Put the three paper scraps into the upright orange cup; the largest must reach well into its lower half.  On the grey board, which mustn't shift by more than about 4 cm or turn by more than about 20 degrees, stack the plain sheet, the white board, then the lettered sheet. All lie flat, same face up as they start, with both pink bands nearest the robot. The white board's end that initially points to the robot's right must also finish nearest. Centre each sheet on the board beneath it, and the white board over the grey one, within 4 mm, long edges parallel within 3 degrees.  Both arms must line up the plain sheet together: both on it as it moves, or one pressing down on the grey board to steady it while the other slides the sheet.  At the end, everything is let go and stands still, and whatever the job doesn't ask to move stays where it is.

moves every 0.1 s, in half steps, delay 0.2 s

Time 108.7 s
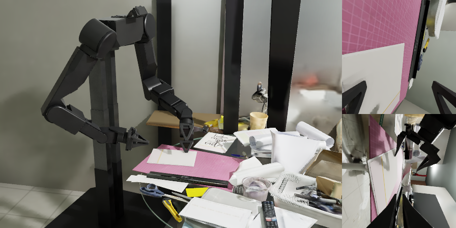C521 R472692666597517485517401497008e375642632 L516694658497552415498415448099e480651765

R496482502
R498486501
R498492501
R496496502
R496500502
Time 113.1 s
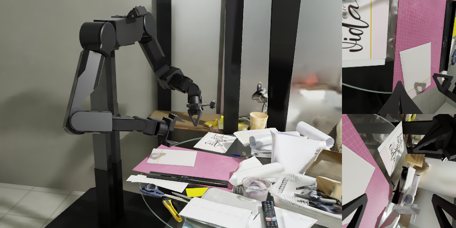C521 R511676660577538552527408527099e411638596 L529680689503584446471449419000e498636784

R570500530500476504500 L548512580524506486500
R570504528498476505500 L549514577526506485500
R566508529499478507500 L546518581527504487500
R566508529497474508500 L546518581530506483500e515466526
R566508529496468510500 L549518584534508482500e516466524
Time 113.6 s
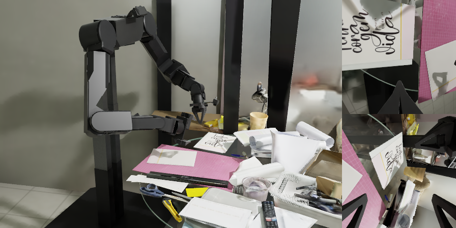C521 R526677668560543567525410535099e433638597 L537683705510592462459469414000e504627792

R570512528495474509500 L545526579528506489500
R570516523495484504500 L549528579521504489500
R551524525498488505500 L546528576518500491500
R539532521498492505500 L539530564517498493500
R532532515497494503500 L530530548513498495500
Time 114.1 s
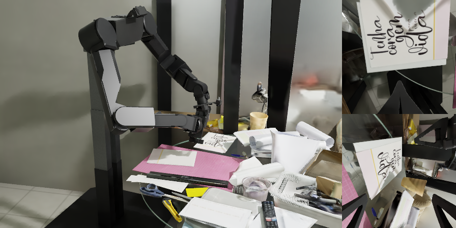C521 R540680674543547577522412542099e453635601 L545688719517596478451489414000e506622796

R527528513497494503500 L527528539509500496500
R522524512 L526522537509500494500
R520518511 L525518535509498496500
R516514513 L522514532509498496500
R514510514498496501500 L521510530507498497500
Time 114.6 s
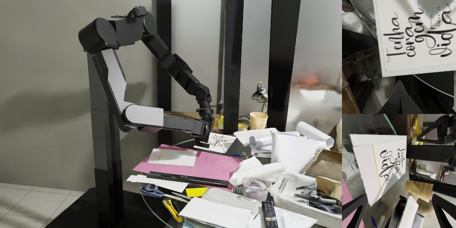C521 R546686675541549577522413543099e461635606 L548694724519596482450494414000e506621797

R516508513 L519508527505500496500
R519506514500496500500 L521510526507498495500
R516508513 L521510530507498497500
R511506511 L517506526506498498500
R506502509 L515500520
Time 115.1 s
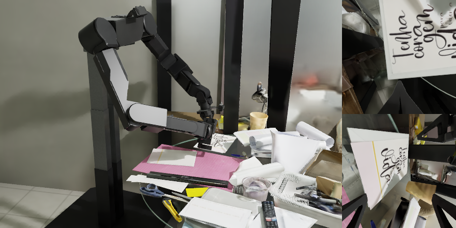C521 R548688676539549578522413544099e464635608 L550697727521597484449497414000e506621797

R504498509 L513498516
R504496509 L513498516
R504496509 L513498516
R504496505 L513498516
L512498514
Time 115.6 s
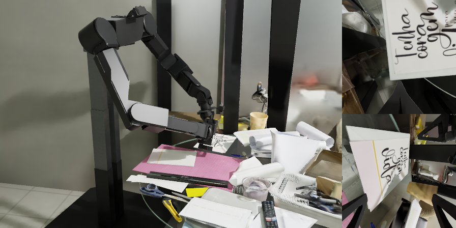C521 R549689677539549578522413544099e465635609 L550698727521597485449497414000e506621797

L509498511
L505500507
L501500502
hold
hold
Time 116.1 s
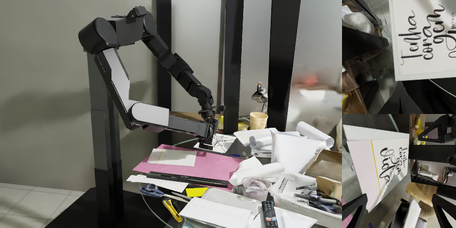C521 R549689677539549578522413544099e465634610 L552697729522597486450499413000e507620797

hold
R497504499 L498518501
R495506498 L497534503
R494510496 L493542503
R492510497 L487540495
R489516494 L481534484
R487518495 L480530482
R485522491 L484522487
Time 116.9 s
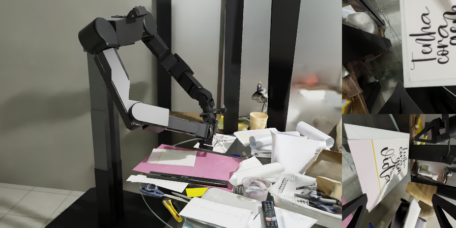C521 R549689677539549578521413544099e465634610 L554702732524596488451501413000e507621796

R483526490 L485520489
R482524492 L483516485
R482524492 L482516483
R482522492 L482516483
R484522492 L482516483
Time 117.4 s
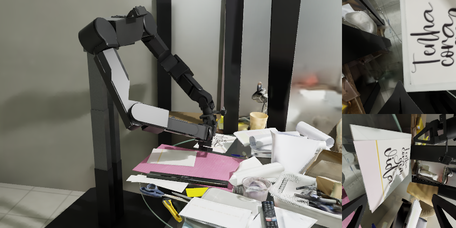C521 R548691677539548578520412544099e465635610 L554705732524596488451501413000e507622795

R487518495 L483514485
R490514496 L482512483
R490512496 L482510483
R490510496 L482510483
R490510496 L482510483
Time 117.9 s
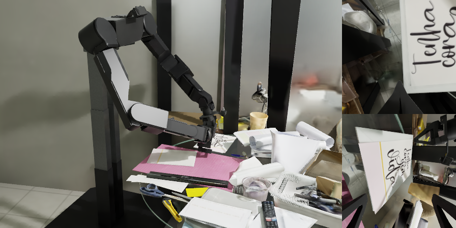C521 R548692676539548578520412544099e465635610 L554706732524596488451501413000e507623795

R490508497 L484510487
R494504496 L488508496
R498502494 L490506502
R500500496 L492504501
L494504500
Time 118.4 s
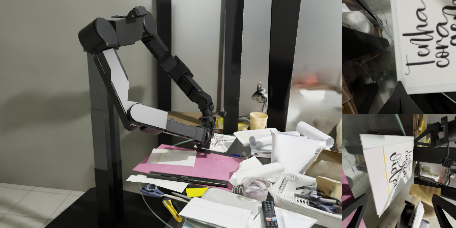C521 R546693677539549578521413544099e464636610 L553706730523596486450500413000e506624794

hold
hold
hold
R503498507504500498500
R508496514507500497500
R510496520510500498500
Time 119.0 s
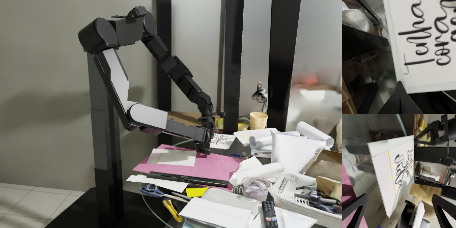C521 R546693676539548578521413544099e464636610 L552707730523596486450499413000e506624794

R508498520510502498500
R509490529516500496500
R509486527521500494500
R511492517519504494500
R508494514519504494500
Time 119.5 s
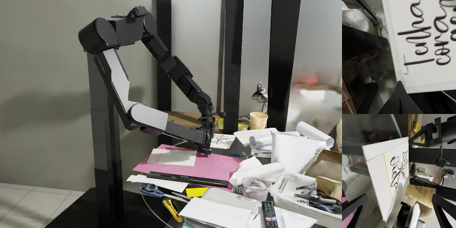C521 R547692679539539583515408536099e465637612 L552707730523596486450499413000e506624794

R505496513514502497500
R507500512507502501500
R506496510
R506492510
R507490512
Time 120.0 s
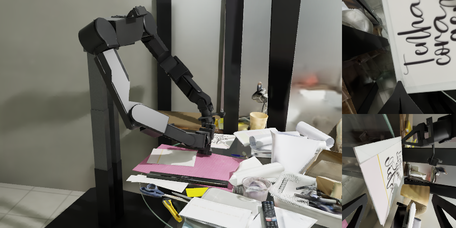C521 R547692679541532585513405530099e465638615 L552707730523596486450499413000e506624794

R507490512
R506492510
R502496506
hold
hold
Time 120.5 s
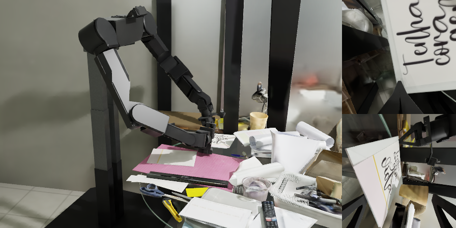C521 R548691680541531586513405528099e465638616 L552707730523596486450499413000e506624794

R500500500500500500460 L501496502
R500500500500500500460 L501494502
R500500500500500500460 L503490501
R500500500500500500460 L503488503
R500500500500500500460 L503474503
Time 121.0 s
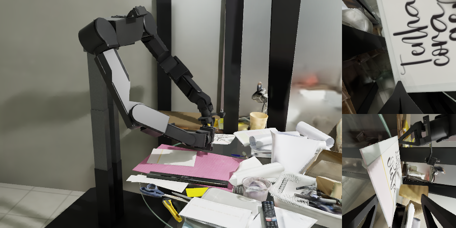C521 R548691680541531586513405528049e465638616 L551707730522597487450499413000e506624794

R500500500500500500467 L505460502
R500500500500500500486 L508440503
L513432510
L515434505
L519442503
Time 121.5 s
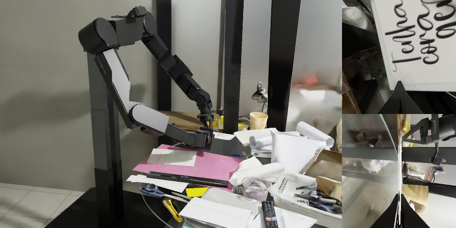C521 R548691680541531586513405528003e465638616 L549701729520597487450499414000e506622796

L517448504
L519452505
L522456506
L524460505
L526460505
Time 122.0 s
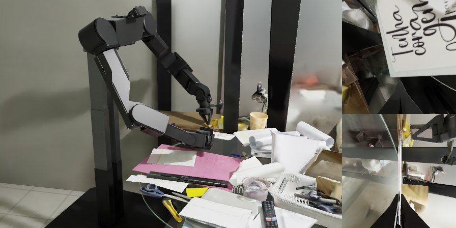C521 R548691680541531586513405528003e465638616 L548694729519597487449498414000e506619799

L526458505
L526458505500500494500
L526460505
L526466507500498494500
L526472507500498494500
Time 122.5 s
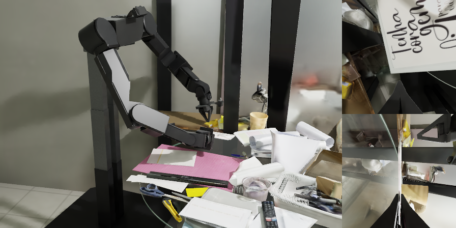C521 R548691680541531586513405528003e465638616 L548690729519597487449498414000e507617800

L524476505
L525476507
L524476505
L524476505
L521482504
L510490503
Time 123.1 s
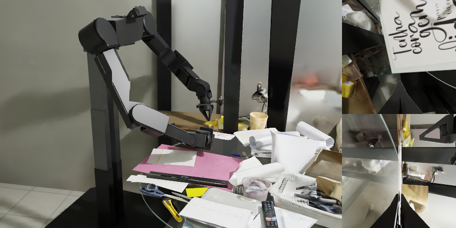C521 R548691680541531586513405528003e465638616 L550688729521597487449499414000e507617800

hold
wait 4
L524504490496488495500
L547510483492474490500
L558516472487468490500
L550524463485468491500
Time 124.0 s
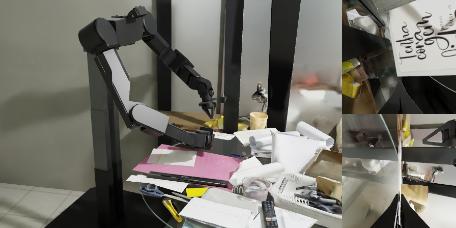C521 R548691680541530586513405528003e465638616 L556686730528595488457501410000e508617799

L546526469488468492500
L545526473490468491500
L547528472490470491500
L543534472489474494500
L527528481493484499500
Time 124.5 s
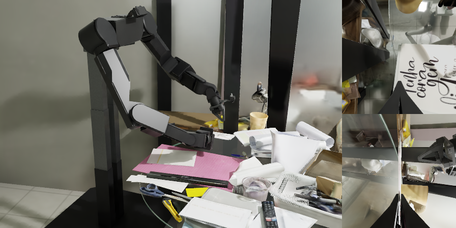C521 R548691680541530586513405528003e465638616 L568688725541591488480495402000e508625790

L517532489497488503500
L518534491498492501500
L516536485496494502500
L507534484497494503500
L505528487497494503500
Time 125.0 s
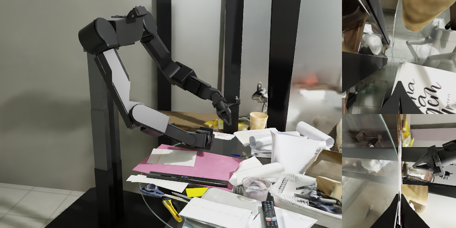C521 R548691680541530586513405528003e465638616 L577694723546588489492492401000e508630783

L505524485
L505522485
L503524486499496503500
L503522486e494518474
L500522483496498502500
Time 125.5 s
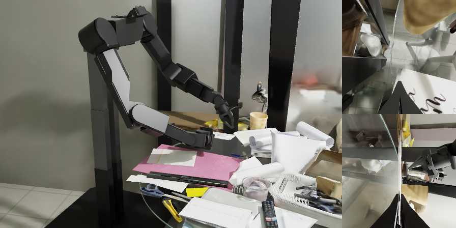C521 R548691680541530586513405528003e465638616 L580697723547588490495492400000e509632779

L495518487
L487520495
L484518493
L484518493
L484518493
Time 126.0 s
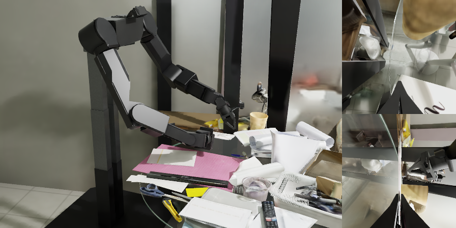C521 R548691680541530586513405528003e465638616 L582698721548587489496490401000e509633777

L488514492
L490510496
L491508499
L493508503
L494506500
L498502501
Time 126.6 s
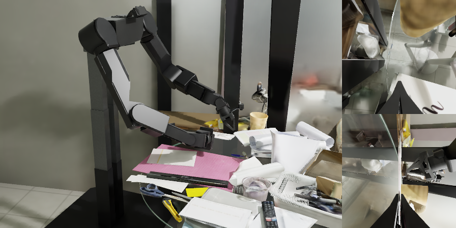C521 R548691680541530586513405528003e465638616 L581699720547587489496490401000e508634776

hold
hold
L499506498
L499512498
L497518499
L497514503
